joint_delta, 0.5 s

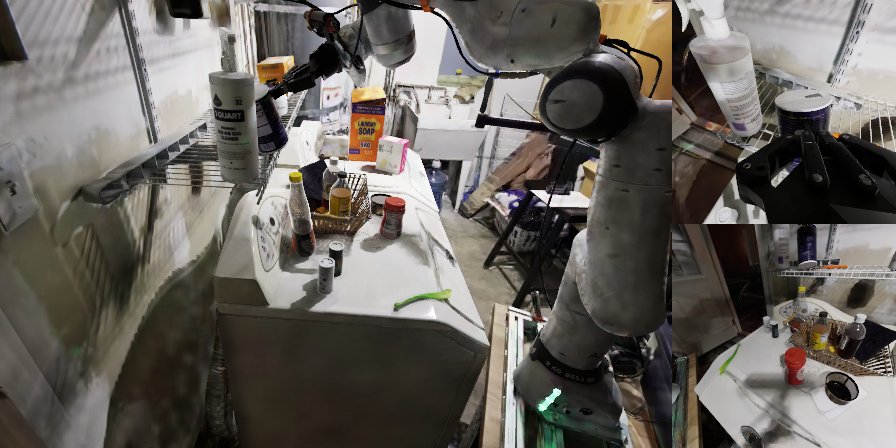R joints 1 11 -20 -85 64 114 97, 739 -42 451, 60 63 -49, 73 -69 2, 0. Camera 267 662 621, 33 -78 -53, -90 -42 6

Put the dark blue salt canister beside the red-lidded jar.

R499495502494499500500501
